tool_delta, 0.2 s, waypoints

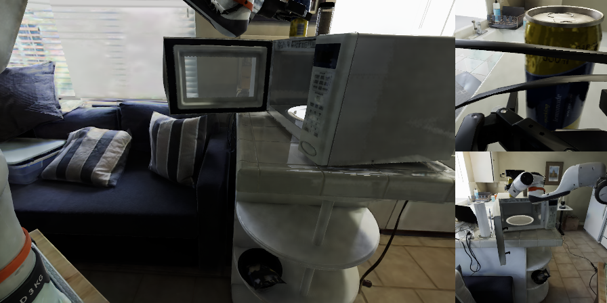R 249 -92 874, 92 25 30, 31 -1 -95, 86. Camera 863, 1 43 90, 100 -3 0

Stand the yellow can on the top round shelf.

R503497503503502500458
